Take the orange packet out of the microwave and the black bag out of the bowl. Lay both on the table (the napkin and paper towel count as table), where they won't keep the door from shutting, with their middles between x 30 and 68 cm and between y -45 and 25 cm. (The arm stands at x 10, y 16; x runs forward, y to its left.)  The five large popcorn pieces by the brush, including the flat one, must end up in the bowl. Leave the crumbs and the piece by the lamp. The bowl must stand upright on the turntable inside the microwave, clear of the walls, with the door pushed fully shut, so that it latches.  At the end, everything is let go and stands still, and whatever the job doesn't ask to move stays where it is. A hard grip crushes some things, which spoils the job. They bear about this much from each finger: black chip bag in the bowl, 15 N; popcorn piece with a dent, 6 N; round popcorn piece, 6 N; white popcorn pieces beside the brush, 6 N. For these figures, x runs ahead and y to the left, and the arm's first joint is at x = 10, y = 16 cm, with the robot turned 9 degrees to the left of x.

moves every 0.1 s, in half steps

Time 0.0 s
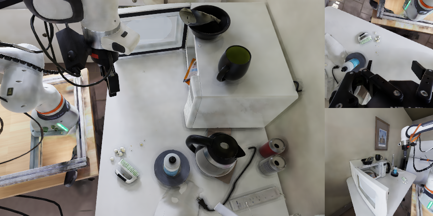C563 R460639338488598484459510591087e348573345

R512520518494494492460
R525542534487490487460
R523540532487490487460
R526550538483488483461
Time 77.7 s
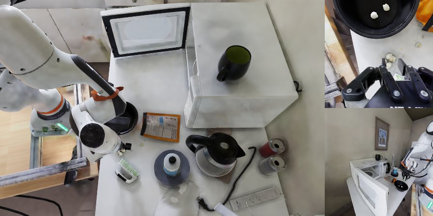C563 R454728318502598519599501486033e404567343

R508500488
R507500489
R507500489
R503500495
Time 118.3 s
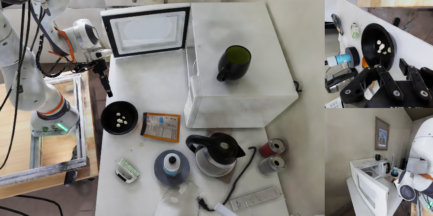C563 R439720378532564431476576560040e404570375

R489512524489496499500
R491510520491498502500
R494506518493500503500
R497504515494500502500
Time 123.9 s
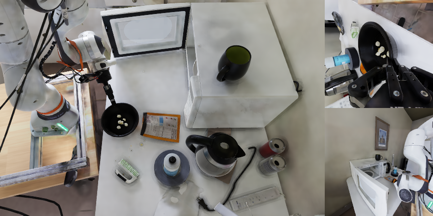C563 R442729370533561428475579555009e418576378

R499440511
R502450506
R499464498
R496474495
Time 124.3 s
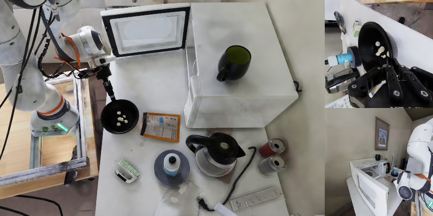C563 R443723372533562428475579556009e411572376

R495480497
R494482499
R497484500
R499488498
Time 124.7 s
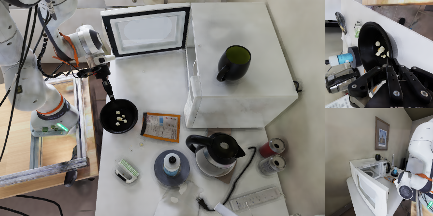C563 R442722372533562428474579556009e408571375

R500492497
hold
hold
hold
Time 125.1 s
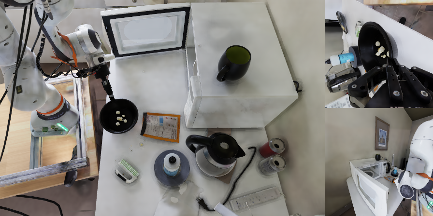C563 R442721371533561428474579556009e406570374

R500504503
R500504503
R500504503
R500504503
R500504503
R500504503
R500504503
R500504503
R500504503
R500504503
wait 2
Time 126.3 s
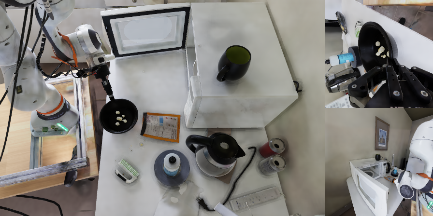C563 R442721371533562428474579556009e407570374

hold
hold
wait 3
R522474498498494497491
R542450498498488497491
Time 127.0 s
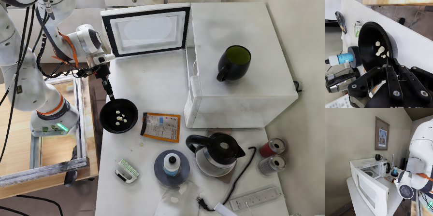C563 R442721372533562429473579556009e406570374

R572422509496474495491
R600398520495464494491
R603400536497456493491
R596412546497454493491
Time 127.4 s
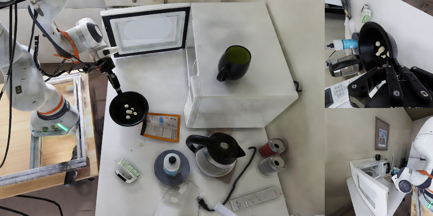C563 R452713375541561432468579552009e399567370

R579434547496458495491
R566456560498460497491
R560472572499458498491
R554482574500460500491
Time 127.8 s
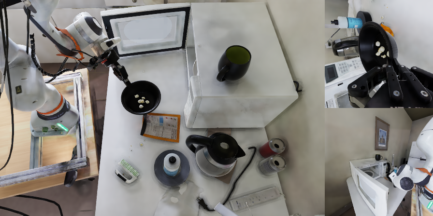C563 R464705384557559442460581543009e393566368

R552490581500460500491
R552494584498460501491
R549500584498462501491
R549504587500462503491
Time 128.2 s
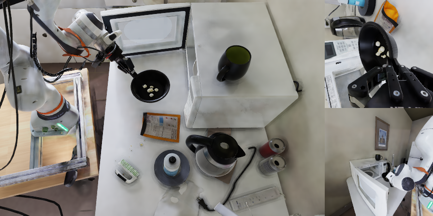C563 R472703395567558453454582535009e395566369

R551508590500460503491
R550508585498462504491
R558510582498462504491
R565514578498462504491
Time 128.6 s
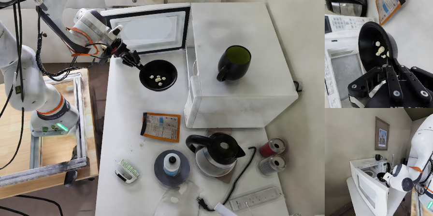C563 R479703407575557466449582525009e400568370

R568514576498464504491
R577520567498464504491
R583522562498466504491
R586524559498466504491
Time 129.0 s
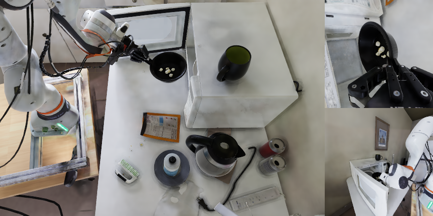C563 R490704416580556479446583516009e408570372

R591526553498470504491
R594526547498472504491
R596526543498474504491
R597524535498480504491
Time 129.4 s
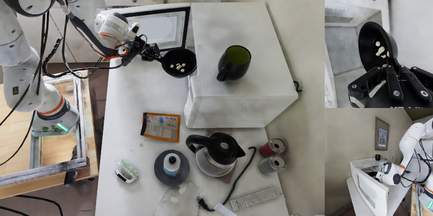C563 R504706421582556488445583510009e417574372

R598524529498484504491
R598522524498488504491
R600522522499490506491
R600522520499490506491
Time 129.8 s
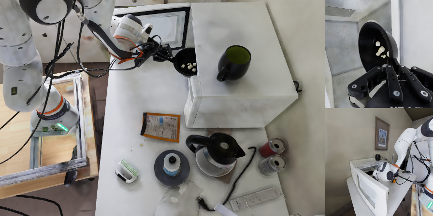C563 R519708423582556490445583508009e426578372

R602522518501490504491
R602522518500492503491
R601522517500492503491
R599522521498492504491
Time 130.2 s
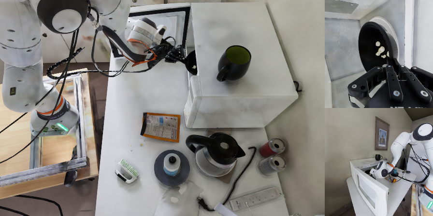C563 R534709422582556490445583508009e434584372

R596526521498492504491
R596528521499490506491
R582534519499490506491
R569536516499490506491
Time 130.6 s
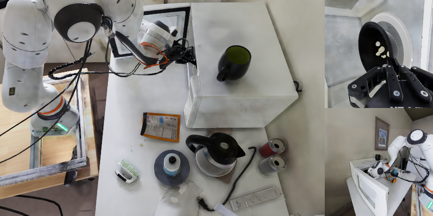C563 R546712422582557490444582508009e441590371

R554538516501492504491
R544536516501492504491
R528526519500490503491
R516516520500490503491
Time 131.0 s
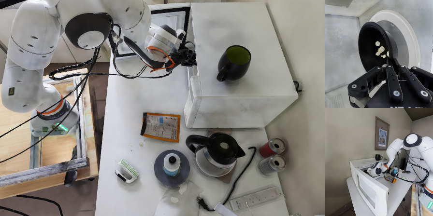C563 R553716421581558490443582509009e446595371

R500500500500500500491
R500500500
hold
R497500502
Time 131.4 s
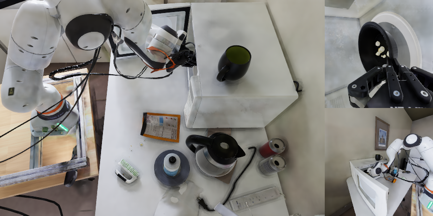C563 R554716420581558489443582509009e446595371

R495500507
R495500509
R495500509
R495504509500498500529
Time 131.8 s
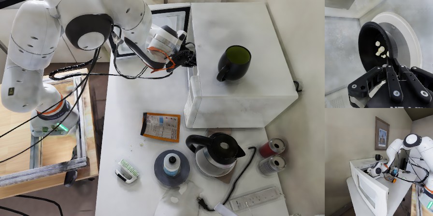C563 R554716420581558489443582509009e446595371

R495506509500498500529
R495510507500498500528
R497512505500500500519
R498512504500500500510
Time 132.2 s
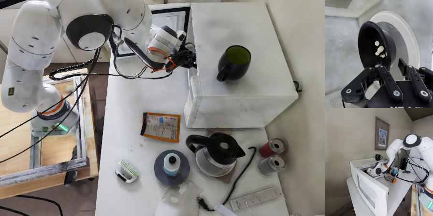C563 R553717420581558489442581509037e447596371

R498510504
R501510504
R501510504
R504506505
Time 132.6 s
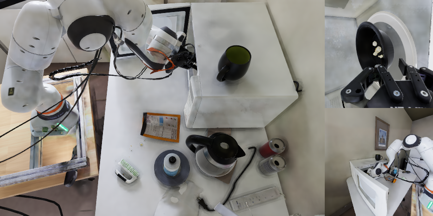C563 R552719420580559489442581509037e447596371

R504504505
R507500505
R505500506
R505500506
R505500506
R505500503
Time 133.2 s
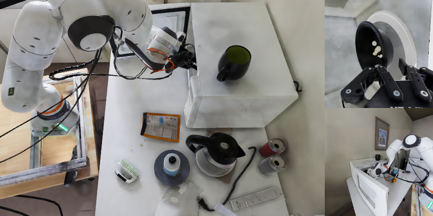C563 R552719421580559489442581509037e447596371

R505500503
R503500500
hold
hold
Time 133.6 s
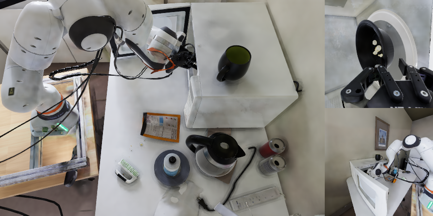C563 R553719421581558489443581509037e447597371

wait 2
R499484498
R494468499
R471452502
R447436504
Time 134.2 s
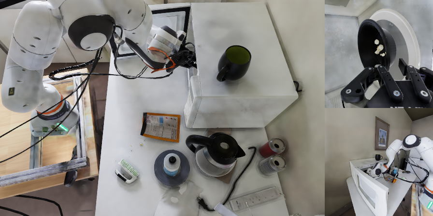C563 R553717422581557490444582509037e446596372

R418426504
R396422501498500504500
R384424496498498507500
R378428488498498510500
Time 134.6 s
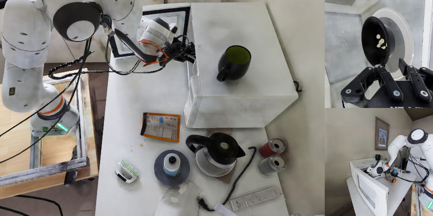C563 R544708426581558491443582509037e439588371

R381434483497498512500
R380438481497498515500
R384444483497496515500
R389448483497494515500
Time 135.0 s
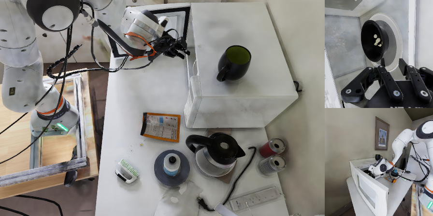C563 R530701426579561492439579510037e428579370

R402456483496494514500
R415462483497494512500
R426468485496496511500
R436474484498496510500
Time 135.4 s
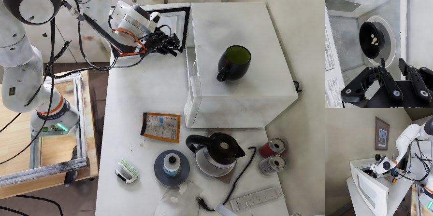C563 R522697426576564492436577509037e420574369

R443478487498496510500
R450480489498496510500
R453482489496496508500
R456482489496496508500
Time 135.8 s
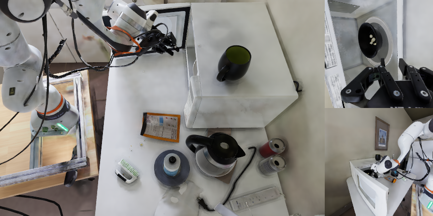C563 R518695425575566493435576508037e416572368

R455484492498496507500
R457484491498496507500
R463486492498496507500
R468488492498496507500
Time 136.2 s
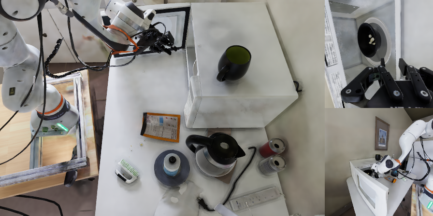C563 R515694425575566493434575508037e414571368

R473490491498496507500
R475492492497496505500
R475494492498496504500
R475494492498496504500
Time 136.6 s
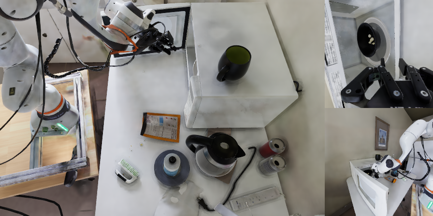C563 R514694425574567493434574507037e413571367

R480492491
R487492493
R495494494
R499498496
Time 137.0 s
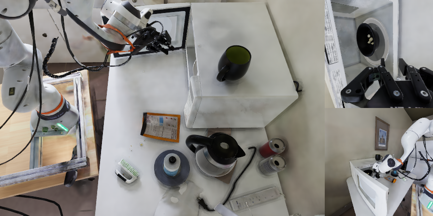C563 R512692424574567494433574506037e410570367

hold
R503504500
R502504503
R502504503
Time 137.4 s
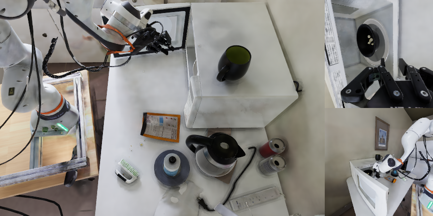C563 R512692424573568493433574506037e410569366

R504504505
R502504503
R502504503
R502504503
R502504503
R502504503
R502504503
R502504503
R504502505
R505500503
R505500503
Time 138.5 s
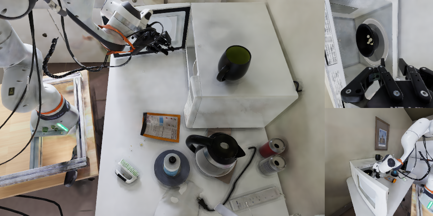C563 R512693424573568493432573506037e410570366

R504500502
hold
hold
hold
hold
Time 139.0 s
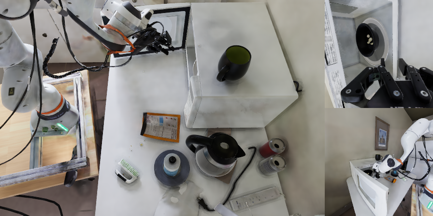C563 R512693424573568494432573506037e410570367

R482474512501498504462
R463450524500496510462
R440414540500494516465
R421382548500492516475
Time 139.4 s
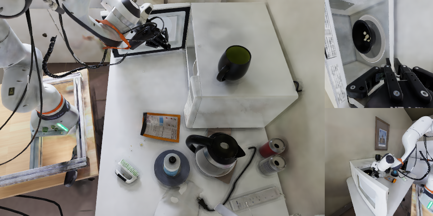C563 R508688429568574495427568506011e406569366

R408362548498492514484
R396358542498490514493
R388366539498490514500
R387374534496492514500
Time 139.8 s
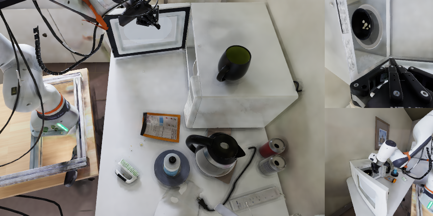C563 R498671440561579500421561505000e391565364

R398404533494494512500
R411430536493496511500
R426448542495498509500
R450470530493500508500
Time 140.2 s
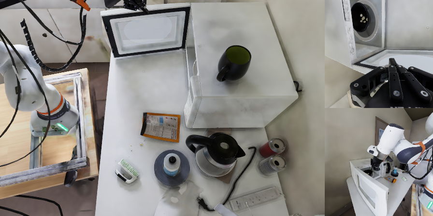C563 R484657450557582503418557501000e379565361

R456482541493500508500
R457492552494502505500
R453498569495502507500
R461502560495504507500
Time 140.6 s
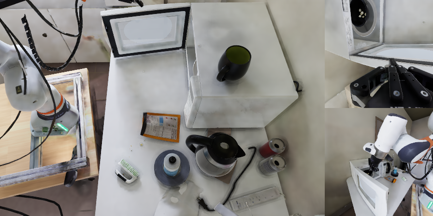C563 R480654456557582503418557499000e379565362

R463508566497504505500
R465510569497506505500
R463512578497506502500
R472510564497506502500
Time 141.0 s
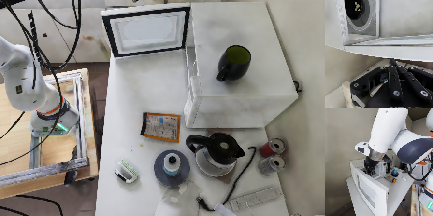C563 R473655469555583503417555499000e385565366

R477534552496506501500
R483558539496506501500
R483576534496506501500
R485588507496504501500
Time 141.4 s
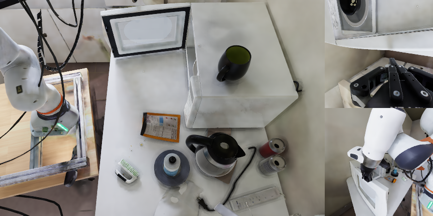C563 R471663475555584502416555500000e392567370

R491588482496504501500
R494576464
R494550438
R495526414
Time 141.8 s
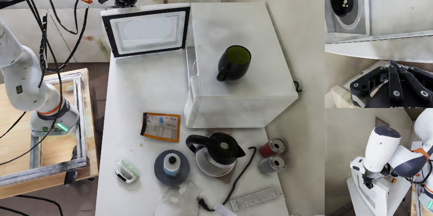C563 R470674472553585500415553499000e396567372

R497506397
R498492382
R498488369
R497486364
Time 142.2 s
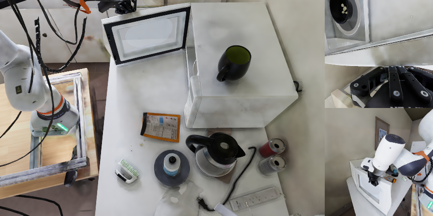C563 R471676460553585501415553500000e389566368

R499486365
R503488367
R506488373e415500435
R512490375e426502439
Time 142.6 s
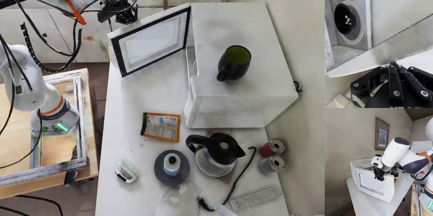C563 R474675444554584500416554500000e379565361

R513492379
R511494386
R516494392
R519494395
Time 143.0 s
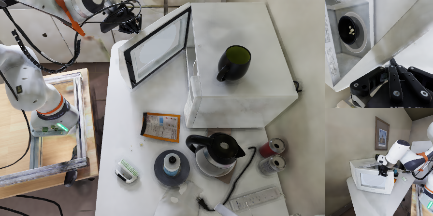C563 R479674429554584499416554500000e374565356

R524494399
R532496400
R539496402
R543498407
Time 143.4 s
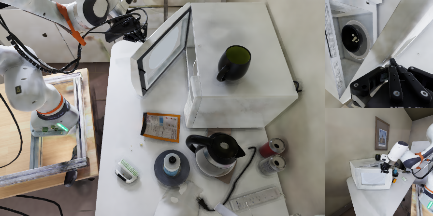C563 R486674417554584500416554501000e373565353

R548498410
R552498415
R553500422
R556504429
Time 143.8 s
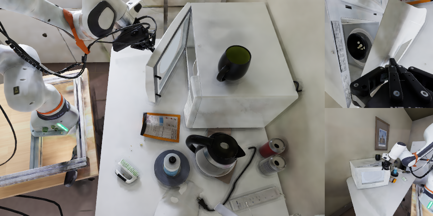C563 R495673405555584500416555501000e374565352

R561508436
R567508443
R572508450
R577508456
